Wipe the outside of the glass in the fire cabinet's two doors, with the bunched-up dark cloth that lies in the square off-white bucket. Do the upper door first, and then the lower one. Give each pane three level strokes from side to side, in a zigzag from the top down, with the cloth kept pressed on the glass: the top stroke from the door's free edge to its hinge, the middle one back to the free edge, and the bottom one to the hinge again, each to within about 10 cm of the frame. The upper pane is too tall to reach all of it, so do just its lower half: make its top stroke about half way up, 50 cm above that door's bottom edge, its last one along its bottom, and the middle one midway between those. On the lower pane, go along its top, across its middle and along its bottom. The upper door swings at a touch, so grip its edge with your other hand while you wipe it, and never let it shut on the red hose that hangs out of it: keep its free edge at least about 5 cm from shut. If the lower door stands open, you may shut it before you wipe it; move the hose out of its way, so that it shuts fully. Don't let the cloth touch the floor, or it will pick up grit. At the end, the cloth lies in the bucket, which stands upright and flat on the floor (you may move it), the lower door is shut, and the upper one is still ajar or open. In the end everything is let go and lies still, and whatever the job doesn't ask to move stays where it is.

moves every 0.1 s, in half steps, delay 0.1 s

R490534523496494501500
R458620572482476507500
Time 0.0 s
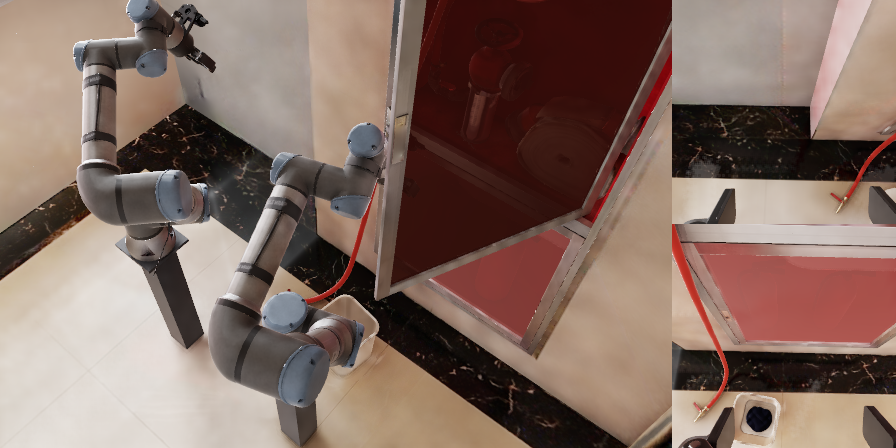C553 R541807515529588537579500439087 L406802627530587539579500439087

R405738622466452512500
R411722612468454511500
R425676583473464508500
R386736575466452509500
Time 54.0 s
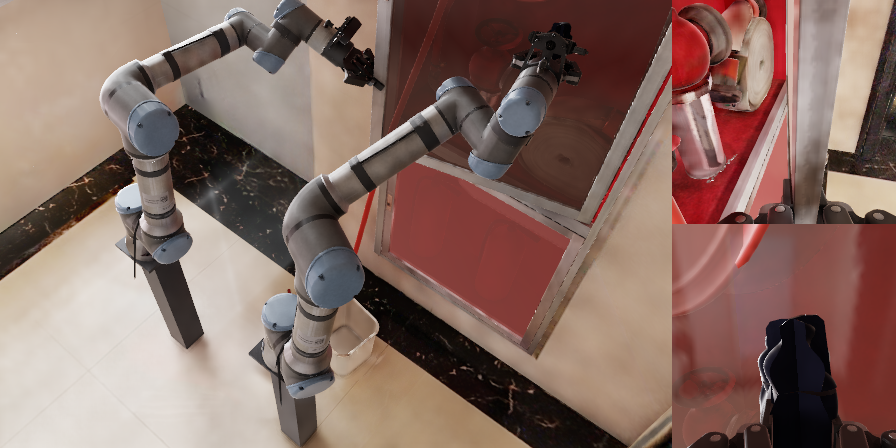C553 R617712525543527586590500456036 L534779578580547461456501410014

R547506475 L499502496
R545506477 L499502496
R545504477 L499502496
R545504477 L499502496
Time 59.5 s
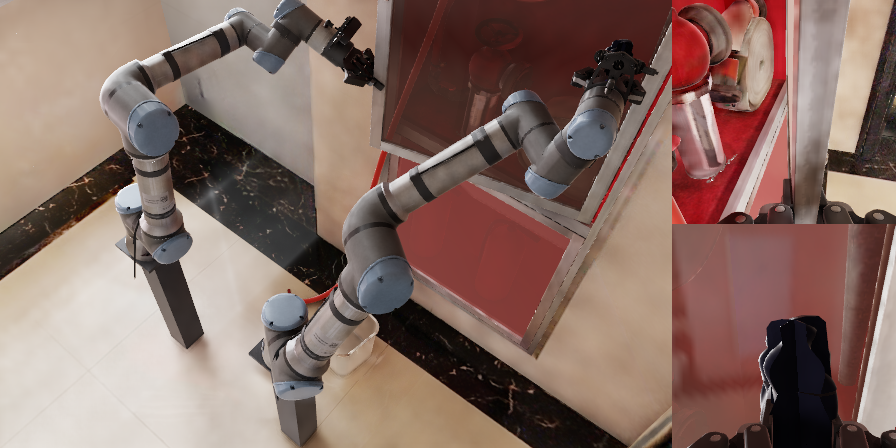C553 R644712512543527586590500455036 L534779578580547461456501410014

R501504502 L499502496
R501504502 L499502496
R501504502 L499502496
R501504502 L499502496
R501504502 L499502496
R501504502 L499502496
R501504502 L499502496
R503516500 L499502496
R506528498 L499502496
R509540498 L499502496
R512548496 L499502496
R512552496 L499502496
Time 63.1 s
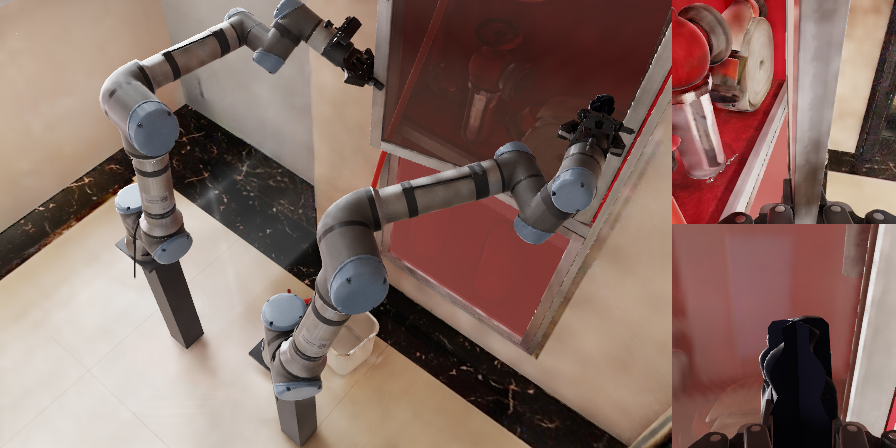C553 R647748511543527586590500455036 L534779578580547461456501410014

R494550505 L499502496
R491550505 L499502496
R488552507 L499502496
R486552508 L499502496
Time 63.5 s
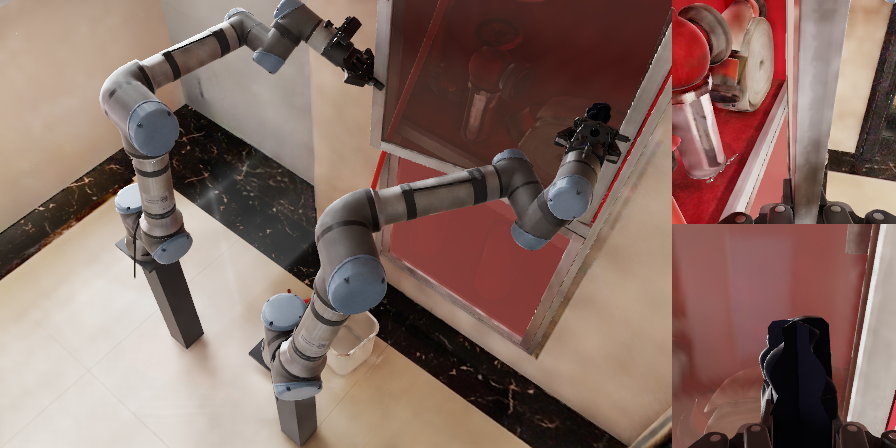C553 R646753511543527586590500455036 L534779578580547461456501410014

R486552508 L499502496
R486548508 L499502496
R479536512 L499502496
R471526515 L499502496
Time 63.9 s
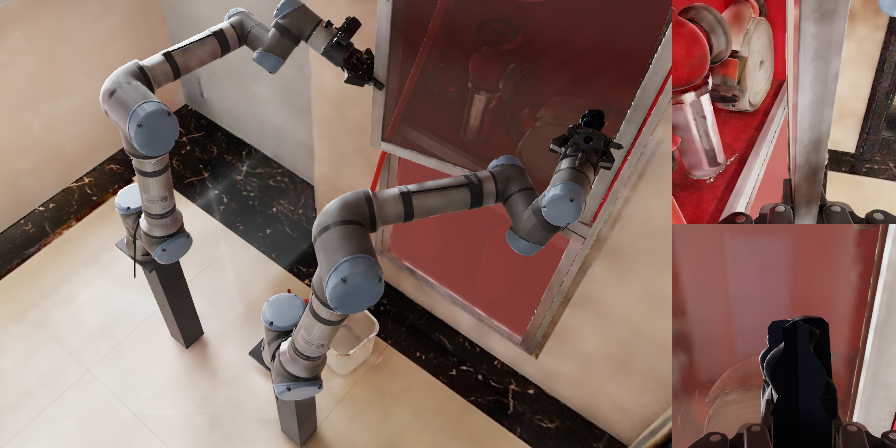C553 R645759511543527586590500455036 L534779578580547461456501410014

R462516520 L499502496
R457508524 L499502496
R453504525 L499502496
R452502526 L499502496
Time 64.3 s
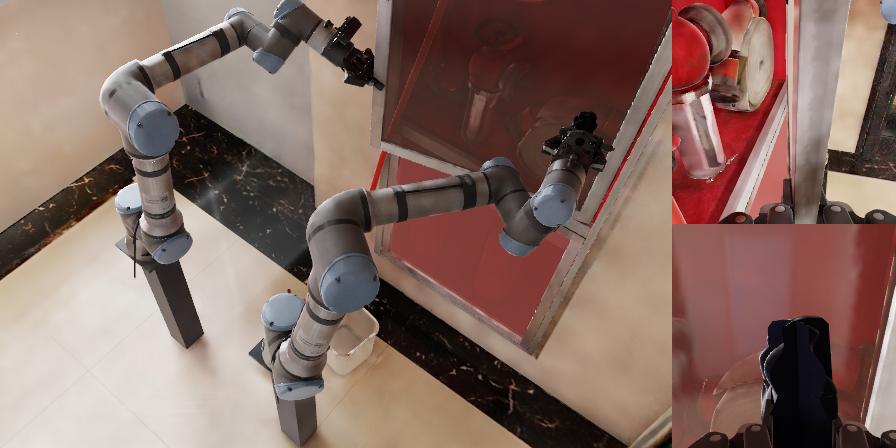C553 R642761513543527586589500455036 L534779578580547461456501410014

R452502526 L499502496
R452502526 L499502496
R452502526 L499502496
R452502526 L499502496
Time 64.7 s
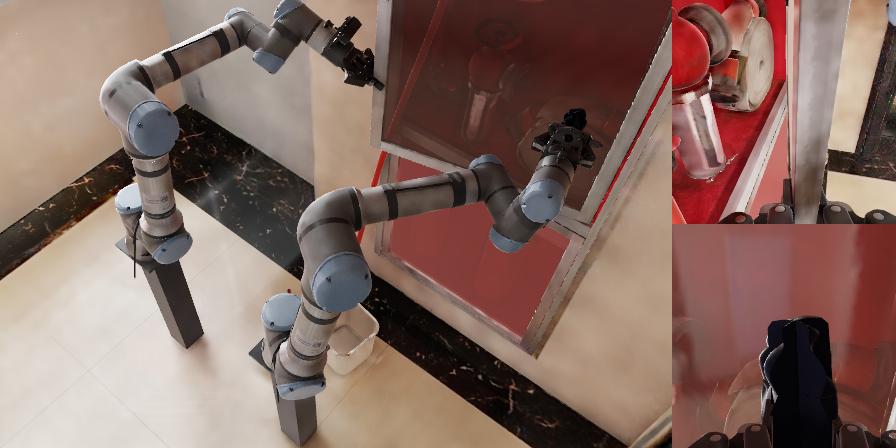C553 R636761516543527586589500455036 L534779578580547461456501410014

R450502527 L499502496
R450502527 L499502496
R450502527 L499502496
R450502527 L499502496
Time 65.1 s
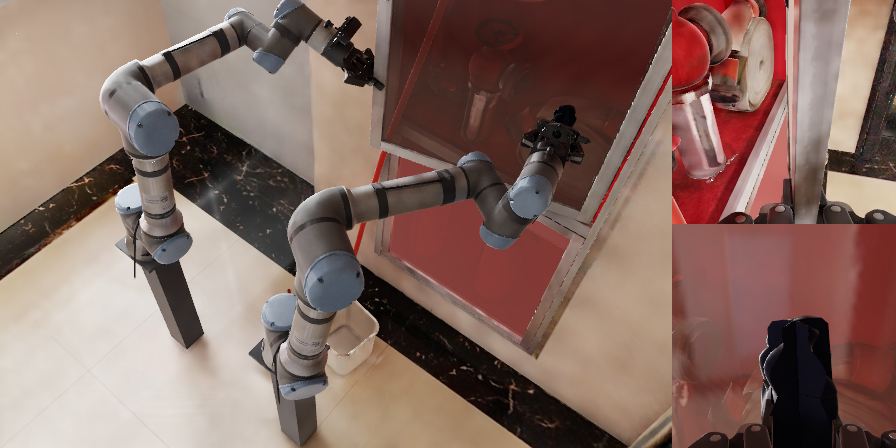C553 R631761518543527586589500455036 L534779578580547461456501410014

R450502527 L499502496
R452502526 L499502496
R452502526 L499502496
R452502526 L499502496
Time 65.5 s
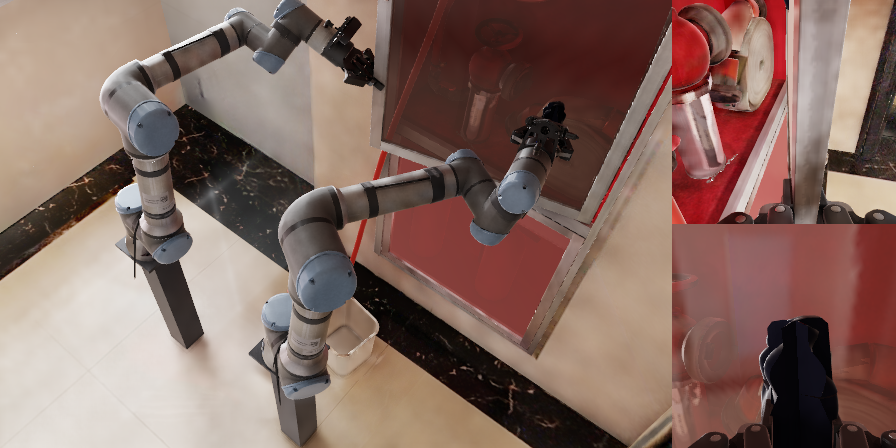C553 R626761521543527586589500455036 L534779578580547461456501410014

R450504527 L499502496
R450504527 L499502496
R450504527 L499502496
R450504527 L499502496
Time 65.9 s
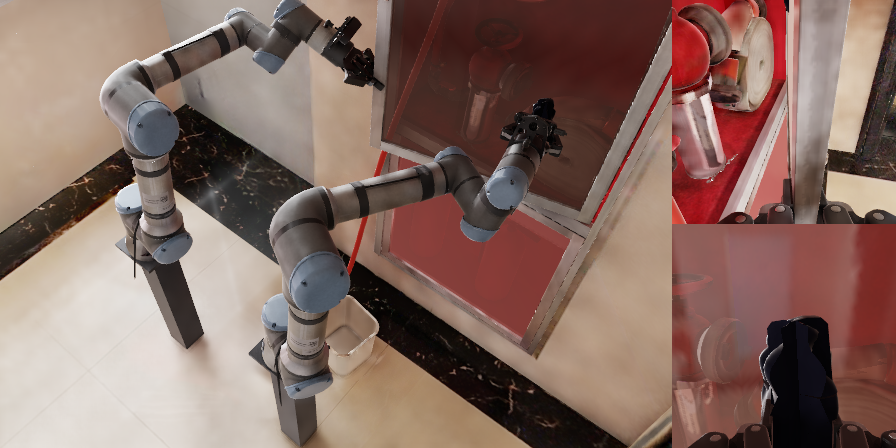C553 R620761524543527586589500455036 L534779578580547461456501410014

R452504526 L499502496
R452504526 L499502496
R452504526 L499502496
R452502526 L499502496
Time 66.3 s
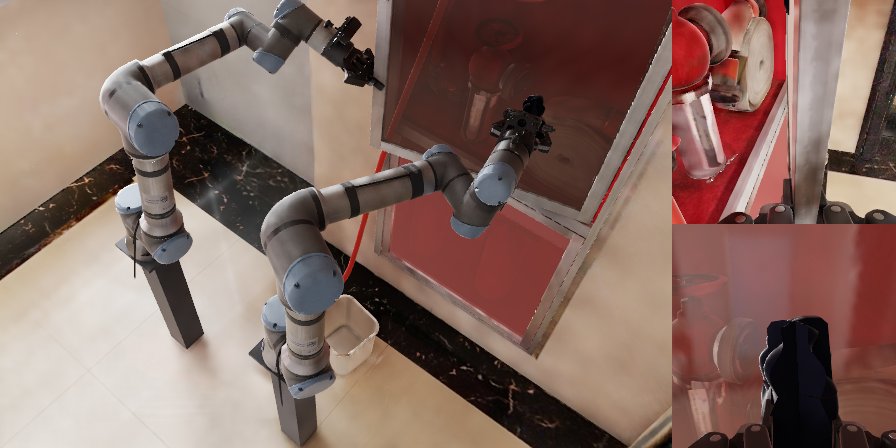C553 R615761526543527586589500455036 L534779578580547461456501410014

R452502526 L499502496
R452502526 L499502496
R450504527 L499502496
R450504527 L499502496
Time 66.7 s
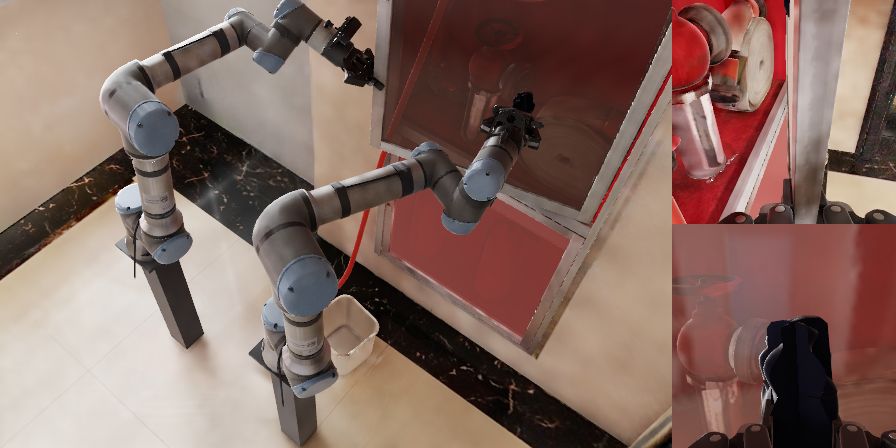C553 R610761529543527586589500455036 L534779578580547461456501410014

R450504527 L499502496
R452504526 L499502496
R452504526 L499502496
R452504526 L499502496
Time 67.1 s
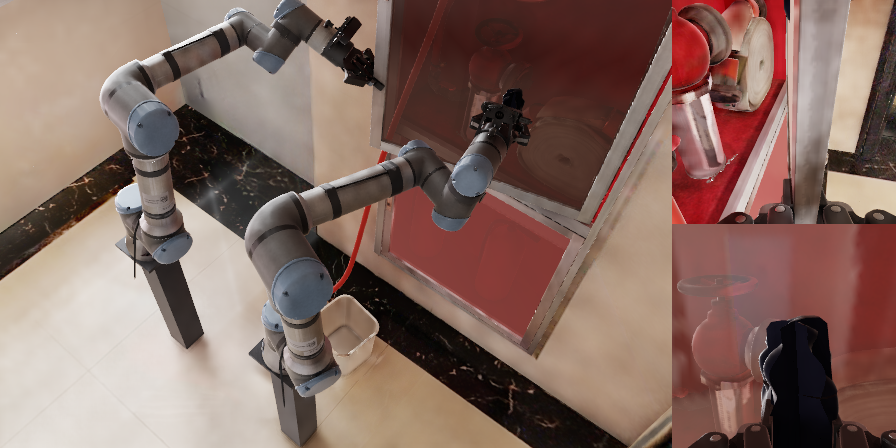C553 R604761532543527586589500455036 L534779578580547461456501410014

R452506526 L499502496
R452506526 L499502496
R452506526 L499502496
R452506526 L499502496
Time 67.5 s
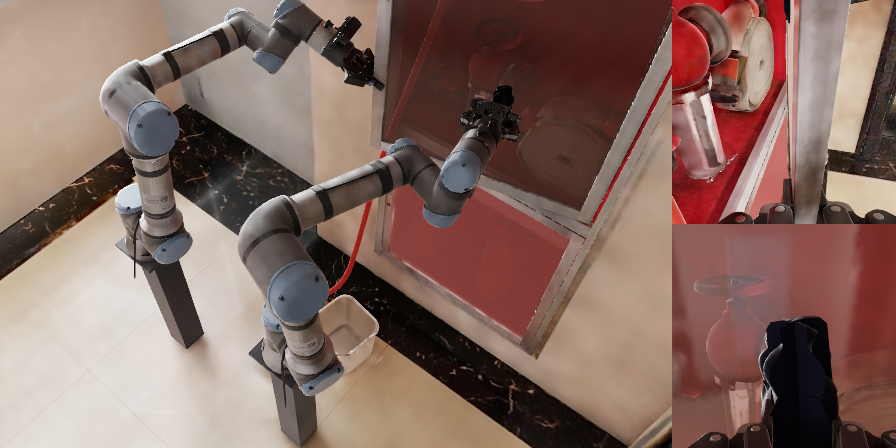C553 R599761535543527586589500455036 L534779578580547461456501410014

R452504526 L499502496
R452504526 L499502496
R452504526 L499502496
R452504526 L499502496
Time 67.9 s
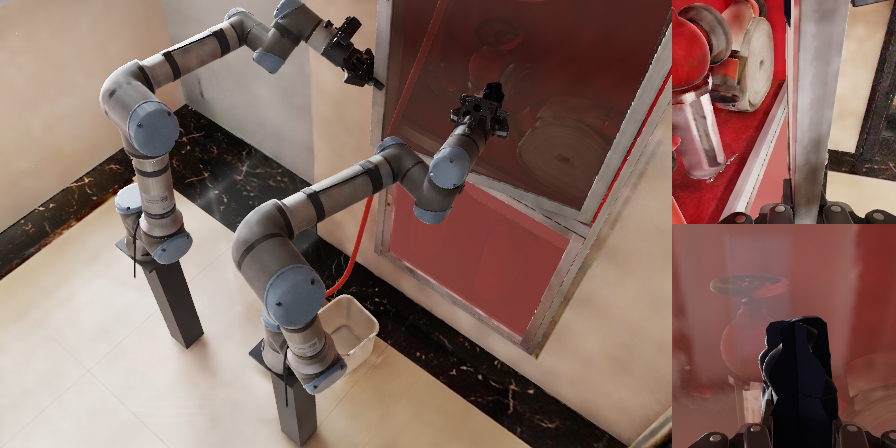C553 R593761537543527586589500455036 L534779578580547461456501410014

R452506526 L499502496
R453506525 L499502496
R453506525 L499502496
R453506525 L499502496
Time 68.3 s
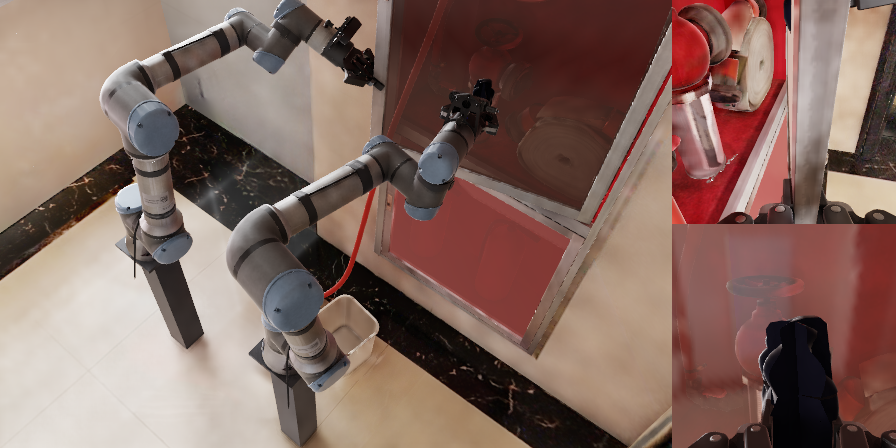C553 R588760540543527586589500455036 L534779578580547461456501410014

R453506525 L499502496
R453506525 L499502496
R453506525 L499502496
R452506526 L499502496
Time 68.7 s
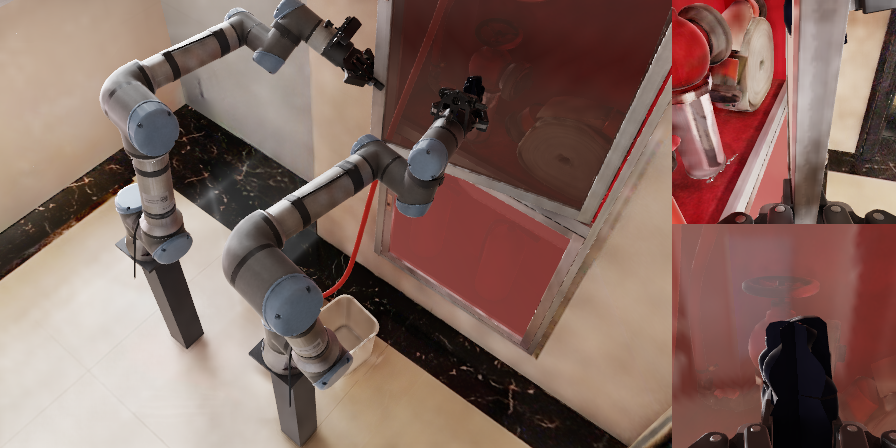C553 R583760543543527586589500455036 L534779578580547461456501410014

R452508526 L499502496
R452508526 L499502496
R453508525 L499502496
R453508525 L499502496
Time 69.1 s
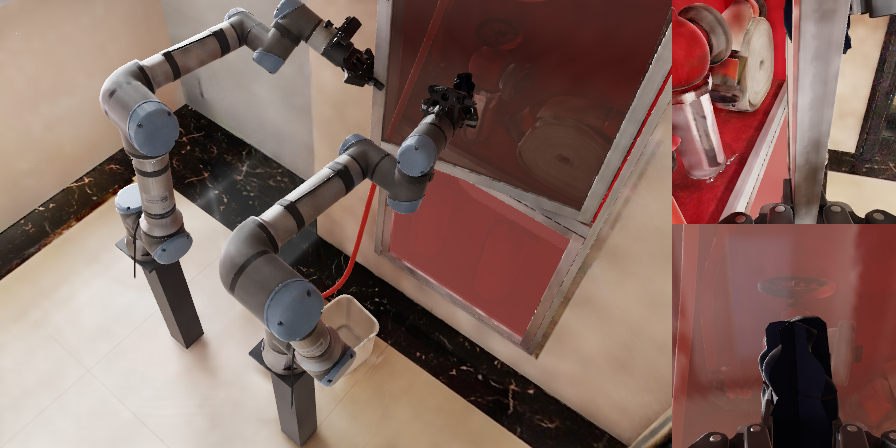C553 R577760545543527586589500455036 L534779578580547461456501410014

R453508525 L499502496
R453508525 L499502496
R453508525 L499502496
R453508525 L499502496
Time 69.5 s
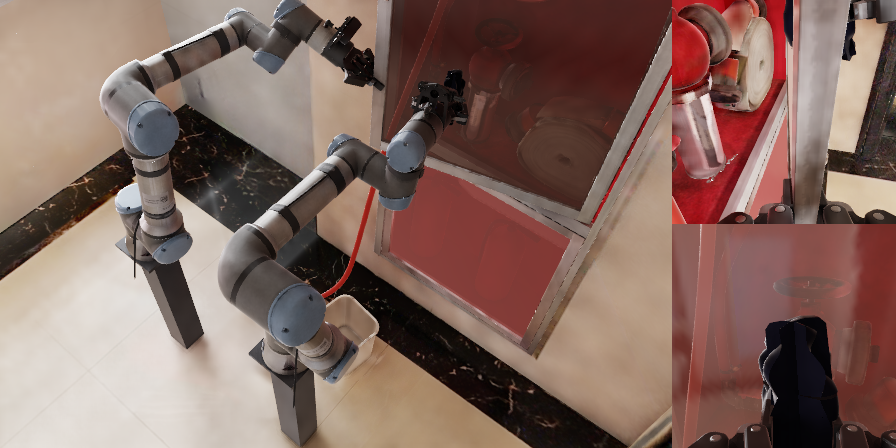C553 R572760548543527586589500455036 L534779578580547461456501410014

R453508525 L499502496
R453508525 L499502496
R453508525 L499502496
R453508525 L499502496
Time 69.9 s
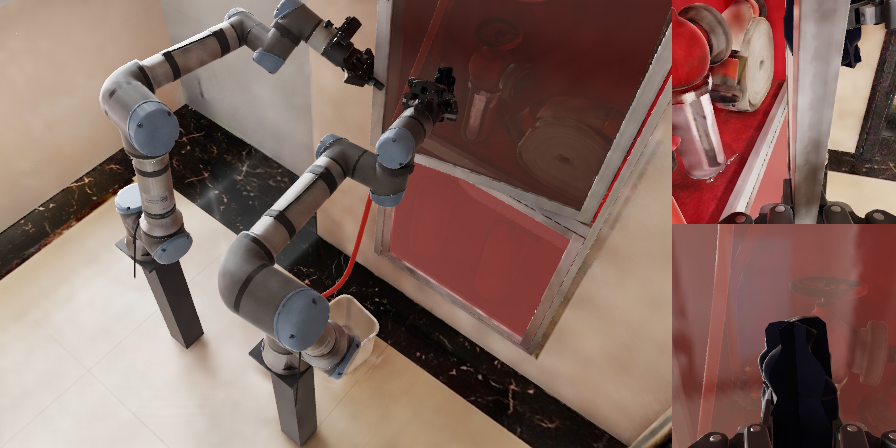C553 R566760551543526586589500455036 L534779578580547461456501410014

R453508525 L499502496
R453508525 L499502496
R453508525 L499502496
R455508523 L499502496
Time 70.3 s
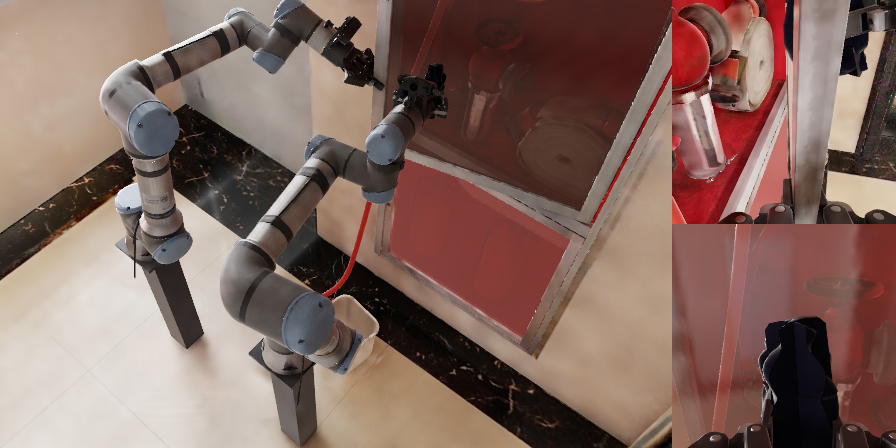C553 R561760554543526586589500455036 L534779578580547461456501410014

R455508523 L499502496
R455508523 L499502496
R453508525 L499502496
R453508525 L499502496
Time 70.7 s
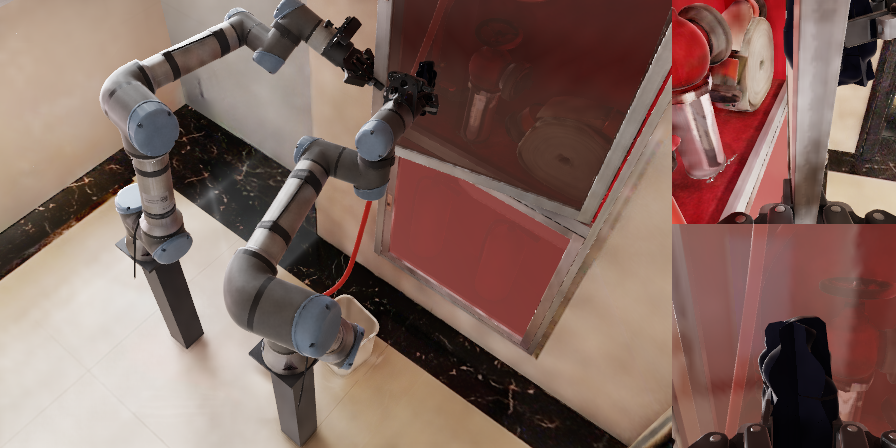C553 R556760556543526586589500455036 L534779578580547461456501410014

R453508525 L499502496
R453508525 L499502496
R462520520 L499502496
R471532515 L499502496
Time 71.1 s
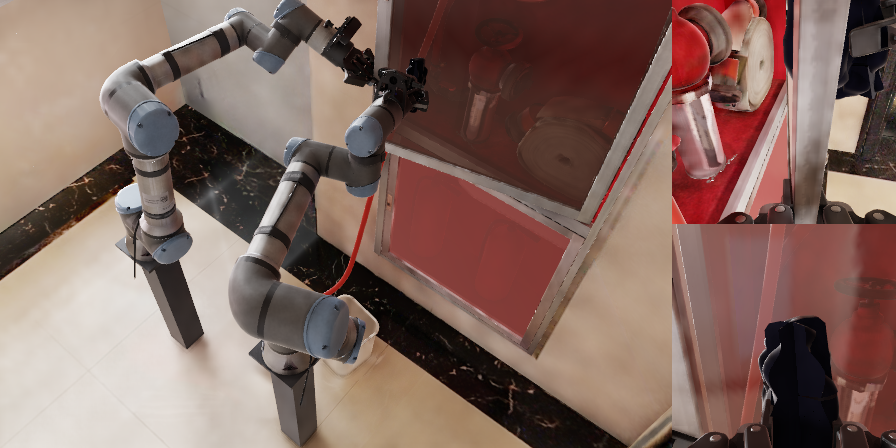C553 R550760559543526586589500455036 L534779578580547461456501410014

R479542512 L499502496
R483550508 L499502496
R485554507 L499502496
R488558507 L499502496
